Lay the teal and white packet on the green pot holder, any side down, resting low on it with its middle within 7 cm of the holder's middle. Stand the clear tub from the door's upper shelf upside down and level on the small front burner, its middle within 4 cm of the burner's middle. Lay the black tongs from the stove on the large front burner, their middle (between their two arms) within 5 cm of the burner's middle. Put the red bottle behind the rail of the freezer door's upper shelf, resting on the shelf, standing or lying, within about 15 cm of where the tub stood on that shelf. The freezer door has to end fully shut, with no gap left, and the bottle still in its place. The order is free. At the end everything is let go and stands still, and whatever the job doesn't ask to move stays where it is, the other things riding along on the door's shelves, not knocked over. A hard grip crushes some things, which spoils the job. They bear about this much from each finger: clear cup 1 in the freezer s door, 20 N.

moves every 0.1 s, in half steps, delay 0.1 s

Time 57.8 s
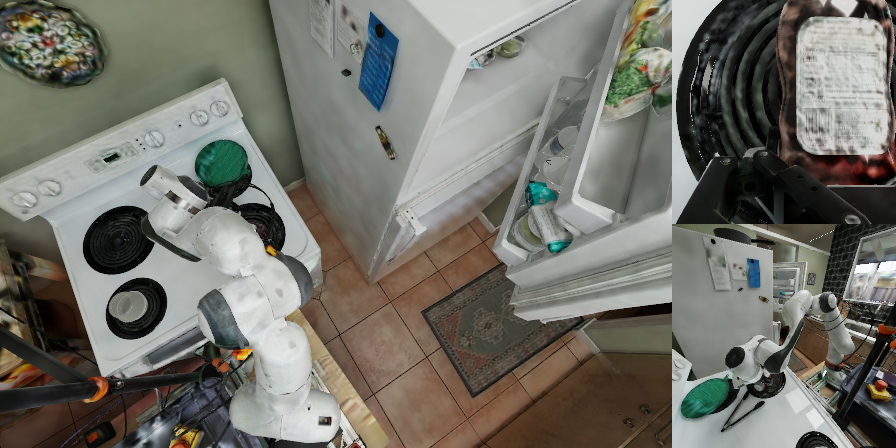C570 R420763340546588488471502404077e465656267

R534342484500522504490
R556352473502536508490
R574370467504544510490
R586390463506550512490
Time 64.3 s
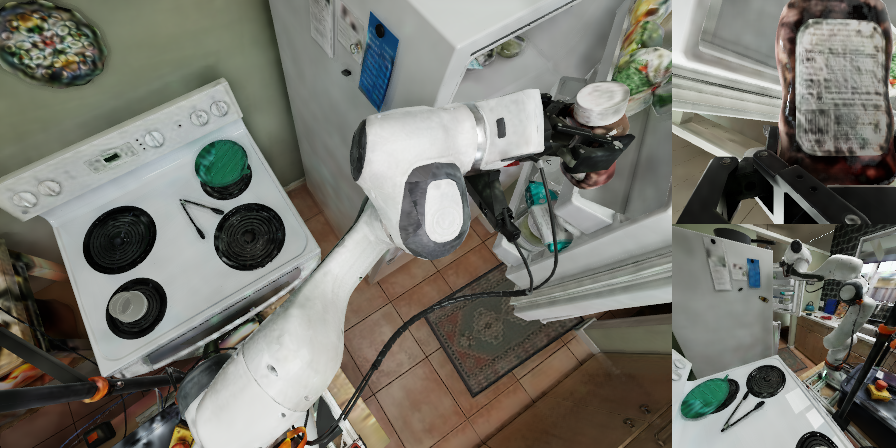C570 R597593320598508517482536591077e470636222

R586526517498510472490
R574536509498508474490
R560542503500506480490
R552550499500506484490
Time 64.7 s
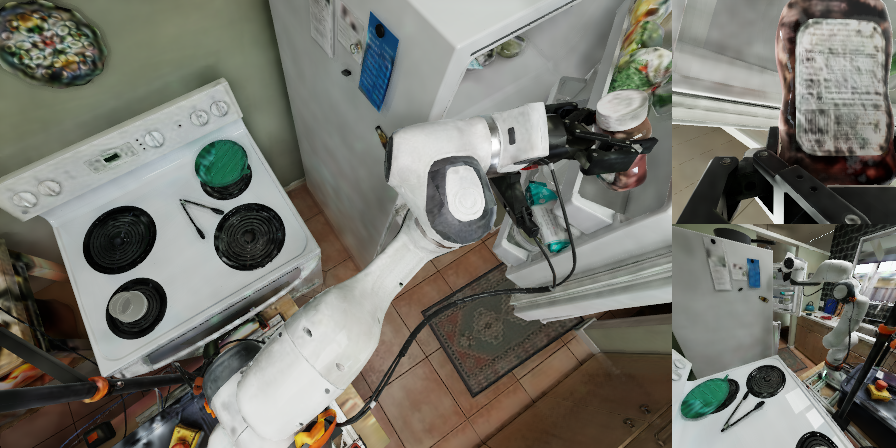C570 R610598321599493510493540592077e477636226

R540556497508506504490
R534558492516506520490
R524554492522506534490
R520550492525506542490
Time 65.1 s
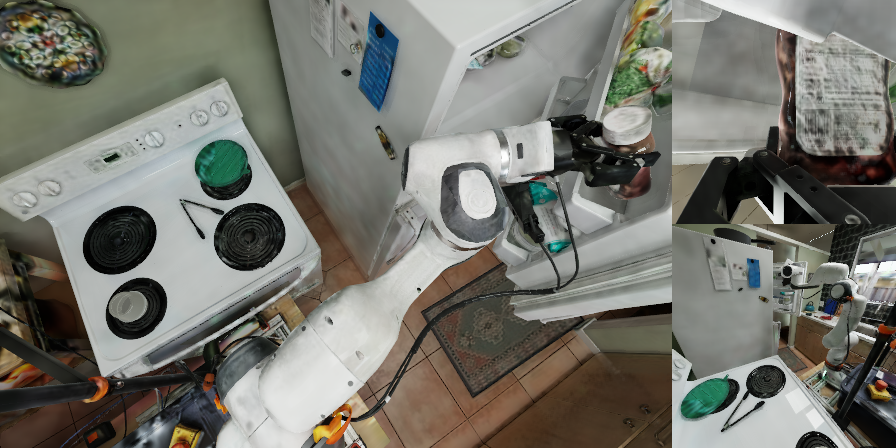C570 R616606320600497508494533594077e481637227

R512534496518504534490
R512532500516502536490
R512532502516502538490
R512532504514500536490
